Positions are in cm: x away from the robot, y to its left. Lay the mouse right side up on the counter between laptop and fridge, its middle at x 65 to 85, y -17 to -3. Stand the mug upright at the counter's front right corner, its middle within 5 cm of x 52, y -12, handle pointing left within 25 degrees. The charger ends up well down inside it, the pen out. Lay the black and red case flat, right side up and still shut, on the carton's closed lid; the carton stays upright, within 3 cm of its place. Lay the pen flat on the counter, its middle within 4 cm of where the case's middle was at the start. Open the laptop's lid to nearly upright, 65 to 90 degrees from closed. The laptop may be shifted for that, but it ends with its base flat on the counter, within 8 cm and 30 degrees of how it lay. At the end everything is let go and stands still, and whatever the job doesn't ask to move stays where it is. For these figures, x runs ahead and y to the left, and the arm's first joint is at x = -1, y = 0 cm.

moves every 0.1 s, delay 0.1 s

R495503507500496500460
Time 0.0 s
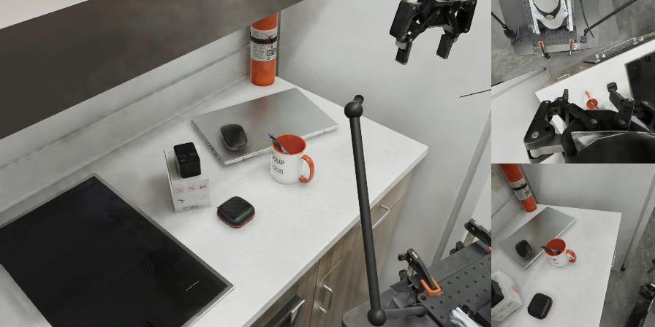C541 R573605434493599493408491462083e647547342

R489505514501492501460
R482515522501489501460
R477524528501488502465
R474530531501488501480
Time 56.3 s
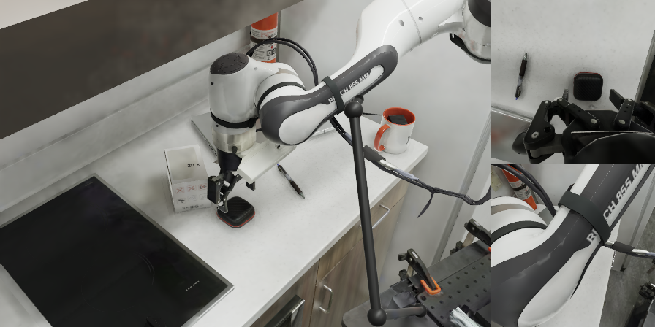C541 R491693438502600501431502427083e602584438

R497500498499503503500
R499500498499502502500
hold
hold
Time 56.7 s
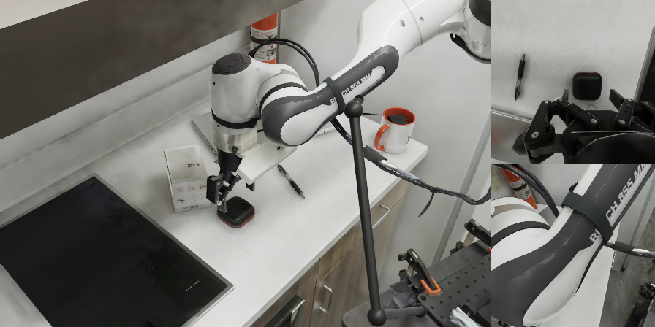C541 R491693438500600501430501429083e603584438

R499499498
R498498498
R498499498
hold
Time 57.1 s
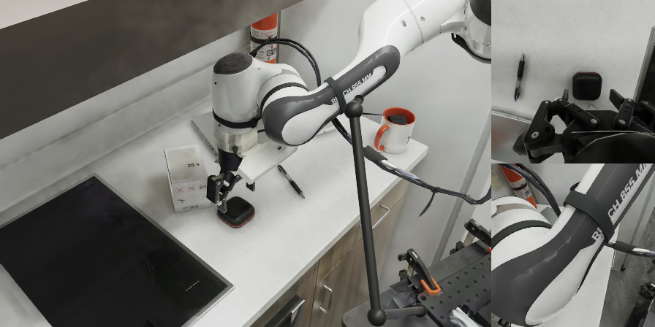C541 R491693438500600500429500429083e603584438

hold
hold
hold
hold
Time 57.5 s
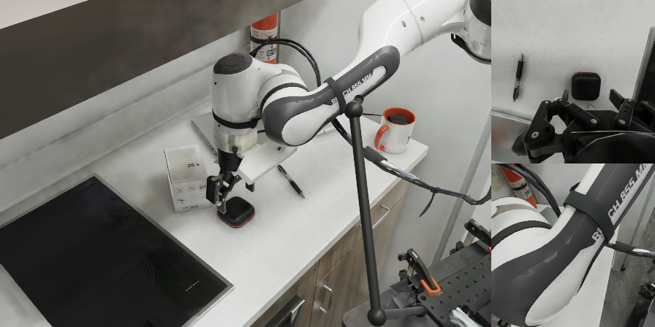C541 R491693437500600500430500429083e603585438

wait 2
R500509501
R500517502
R500520501
R499523501
R498522501
R496520501
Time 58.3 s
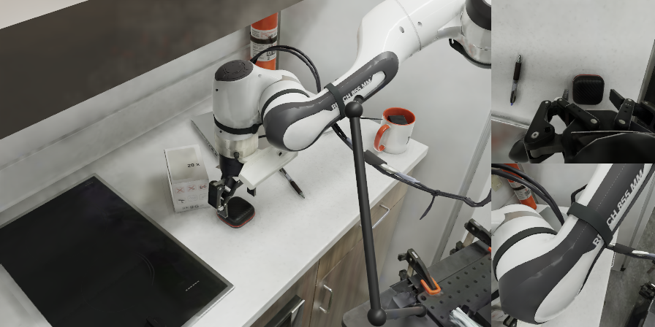C541 R492697437500600500430500429083e603587440

R495517501
R494512502
R494510502
R494510503
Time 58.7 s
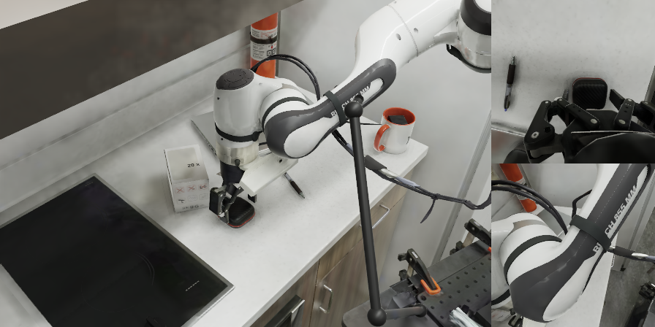C541 R492701437500600499430499429083e603590441

R495512503
R495514503
R495512502
R495509502
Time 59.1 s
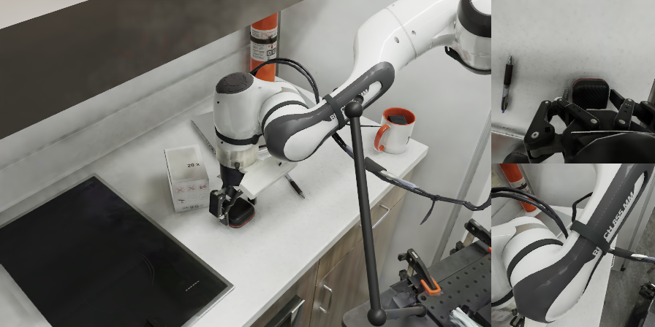C541 R492704437500600499430500429083e602591441

R494506502
R495504503
R495503503
R496503503
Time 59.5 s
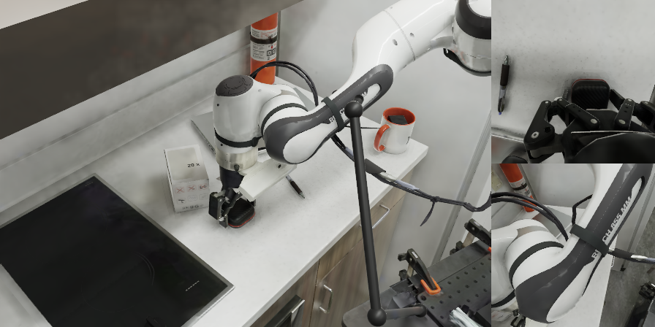C541 R491705437500600499430499429083e601591441

R498501502
hold
R501498502
R502498502
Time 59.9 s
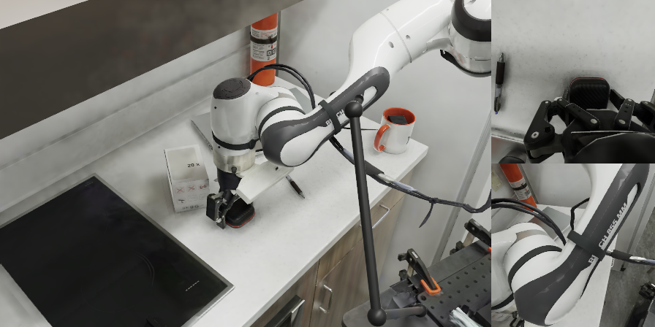C541 R490706437500600500430500429083e600592440

R502498501
R503498501
R503498501
R502498500
R502498500
R502499499
R503500498
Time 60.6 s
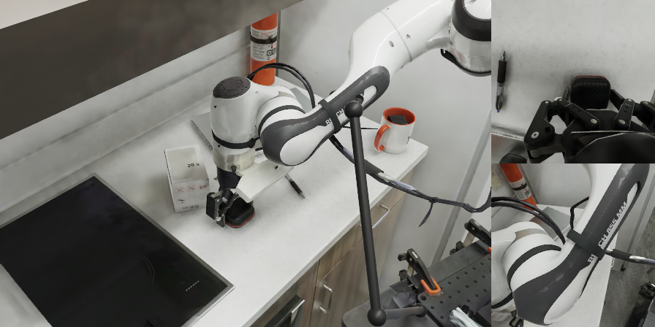C541 R490705438500600500429500429083e600591440

R503500498
R502500498
R502500498
hold
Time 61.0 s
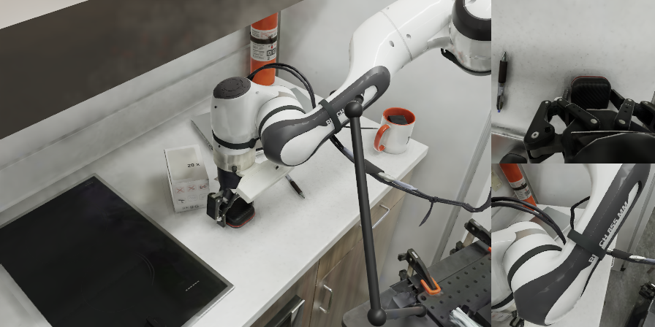C541 R490705438500600501430500429083e600591440

hold
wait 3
R500500500499501500460
R500500499499501500460
R500500500499501500460
